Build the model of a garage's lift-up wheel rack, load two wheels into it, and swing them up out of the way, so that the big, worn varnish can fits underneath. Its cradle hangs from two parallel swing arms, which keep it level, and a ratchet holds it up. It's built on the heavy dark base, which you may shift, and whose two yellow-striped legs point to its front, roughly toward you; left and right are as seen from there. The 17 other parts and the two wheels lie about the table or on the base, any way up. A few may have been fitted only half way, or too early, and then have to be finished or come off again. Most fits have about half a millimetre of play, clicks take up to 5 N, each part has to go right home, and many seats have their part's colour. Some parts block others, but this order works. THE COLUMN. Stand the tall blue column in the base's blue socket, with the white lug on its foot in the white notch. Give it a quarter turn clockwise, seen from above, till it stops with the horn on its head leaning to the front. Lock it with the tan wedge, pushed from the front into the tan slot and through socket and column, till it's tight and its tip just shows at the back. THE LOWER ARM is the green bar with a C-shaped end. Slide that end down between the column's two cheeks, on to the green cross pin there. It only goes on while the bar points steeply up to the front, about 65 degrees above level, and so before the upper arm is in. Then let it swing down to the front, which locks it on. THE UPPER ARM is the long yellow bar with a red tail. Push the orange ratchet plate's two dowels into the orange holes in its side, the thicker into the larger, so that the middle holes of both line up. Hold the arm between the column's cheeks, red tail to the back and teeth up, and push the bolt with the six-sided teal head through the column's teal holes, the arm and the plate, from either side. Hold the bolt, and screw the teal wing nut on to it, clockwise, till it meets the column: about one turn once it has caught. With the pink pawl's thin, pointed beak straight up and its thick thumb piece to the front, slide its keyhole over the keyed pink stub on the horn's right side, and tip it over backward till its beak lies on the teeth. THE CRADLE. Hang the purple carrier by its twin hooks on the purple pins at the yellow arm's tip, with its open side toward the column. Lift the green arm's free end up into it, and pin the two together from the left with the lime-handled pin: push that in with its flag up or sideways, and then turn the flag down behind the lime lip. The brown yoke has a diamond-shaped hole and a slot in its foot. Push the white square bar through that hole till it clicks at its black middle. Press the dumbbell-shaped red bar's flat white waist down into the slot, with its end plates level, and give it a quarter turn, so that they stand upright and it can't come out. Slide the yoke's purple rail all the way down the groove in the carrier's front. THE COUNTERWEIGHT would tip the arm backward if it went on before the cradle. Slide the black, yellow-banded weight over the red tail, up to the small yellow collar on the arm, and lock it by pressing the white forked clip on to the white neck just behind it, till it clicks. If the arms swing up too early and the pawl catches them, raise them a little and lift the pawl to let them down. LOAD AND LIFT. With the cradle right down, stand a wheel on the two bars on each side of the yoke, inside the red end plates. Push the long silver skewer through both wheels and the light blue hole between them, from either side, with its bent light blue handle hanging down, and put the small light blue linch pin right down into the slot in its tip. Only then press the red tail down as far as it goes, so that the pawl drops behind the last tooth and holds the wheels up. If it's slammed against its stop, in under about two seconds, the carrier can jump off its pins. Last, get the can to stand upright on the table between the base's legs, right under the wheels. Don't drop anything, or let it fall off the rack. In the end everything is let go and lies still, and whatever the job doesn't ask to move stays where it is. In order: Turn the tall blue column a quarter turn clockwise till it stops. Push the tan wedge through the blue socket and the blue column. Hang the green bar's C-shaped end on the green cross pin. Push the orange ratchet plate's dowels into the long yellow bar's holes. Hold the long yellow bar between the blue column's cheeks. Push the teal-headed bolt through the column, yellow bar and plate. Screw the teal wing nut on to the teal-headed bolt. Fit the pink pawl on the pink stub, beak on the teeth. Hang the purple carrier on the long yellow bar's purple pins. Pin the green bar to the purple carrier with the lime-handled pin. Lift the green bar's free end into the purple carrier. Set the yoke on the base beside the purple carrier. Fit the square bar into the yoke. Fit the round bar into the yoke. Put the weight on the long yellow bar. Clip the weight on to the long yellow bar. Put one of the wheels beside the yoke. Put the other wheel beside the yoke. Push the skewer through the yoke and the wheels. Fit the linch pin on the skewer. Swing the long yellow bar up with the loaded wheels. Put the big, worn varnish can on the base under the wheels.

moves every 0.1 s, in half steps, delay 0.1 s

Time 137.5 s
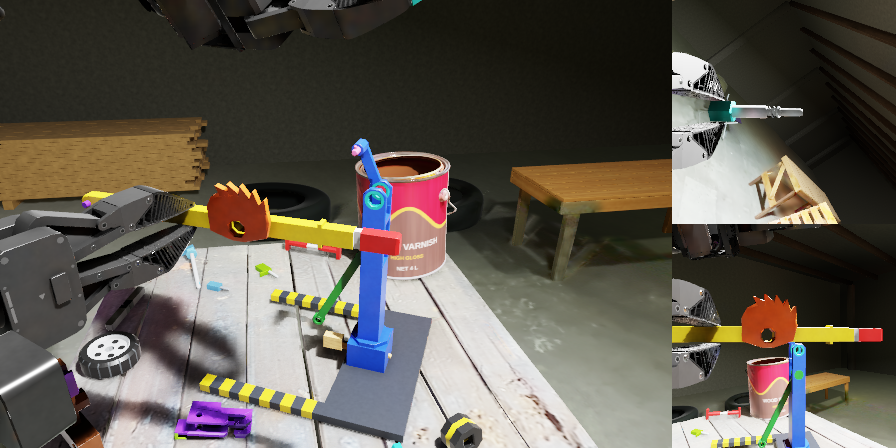C525 R468547355557500582499600500016e385499245 L515500351580497439453560435021e425467459

L498522518530516494490e485498532
L502530531538516494490e482500537
L506540548544516493490e479500543
L512546568546512495490e476500544
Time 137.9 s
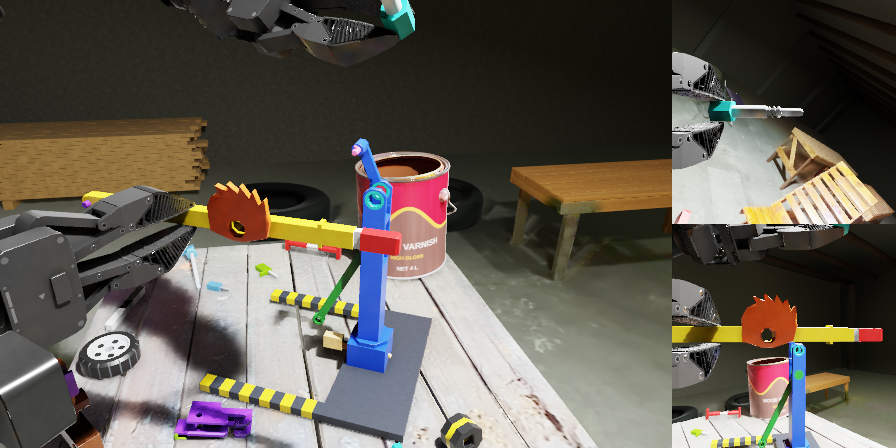C525 R468547355557500582499600500016e385499245 L514507354571511431448575459021e423467465

L520554590549508498490e474502546
L526560610551502499490e472504545
L533556625551496501490e472504543
L533552636548492504490e471504541
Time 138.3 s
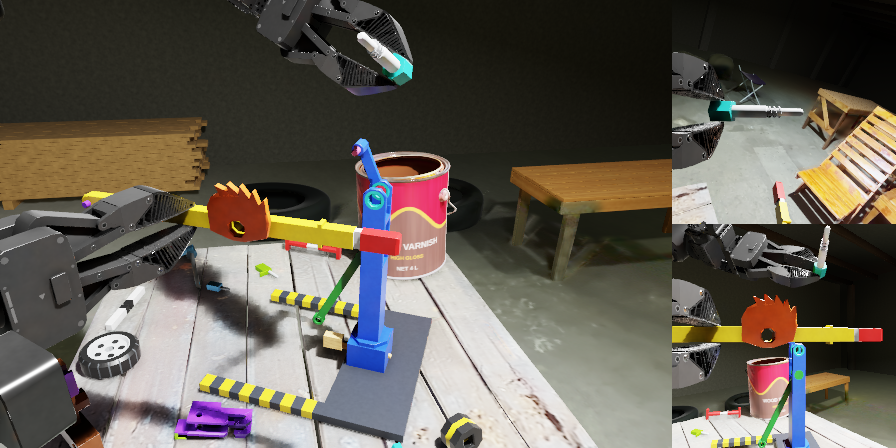C525 R468547355557500582499600500016e385499245 L517519372567535435448585492021e418467474

L531540642544490505490e471506539
L528530641540486504490e472506535
L523524632534484505490e475506530
L516514608525486505490e481504525
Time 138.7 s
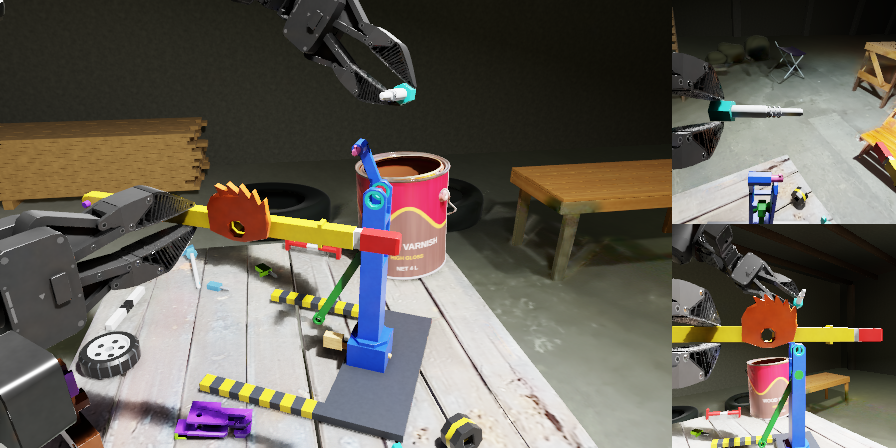C525 R468547355557500582499600500016e385499245 L523528398569554453445582513021e413468480

L511508582518490504490e484504517
L508502551510494500490e489502512
L503500523504496501490e495500505
L500502508
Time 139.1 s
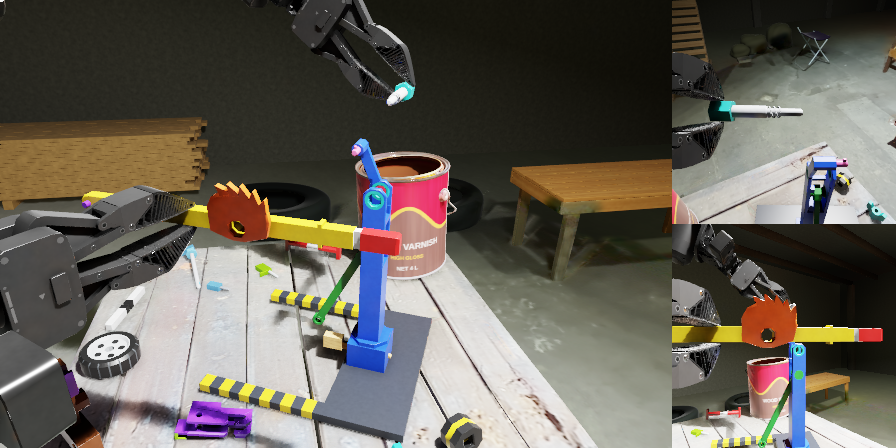C525 R468547355557500582499600500016e385499245 L525530414571562466441578520021e410469484

hold
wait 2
L502532498e508502493
L505602497e527512479
L498664502e541522470
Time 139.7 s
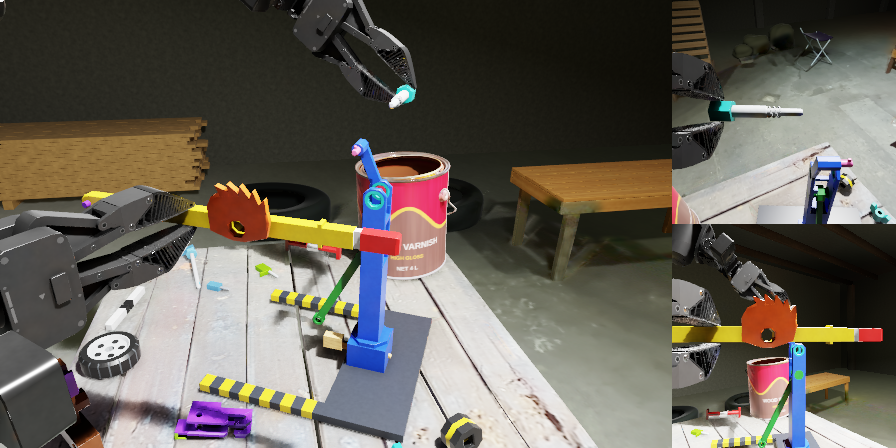C525 R468547355557500582499600500016e385499245 L526533414572560466443579519021e411469483

L486658509505500507490e536524473
L488584510505500505490e519512488
L498520502
hold
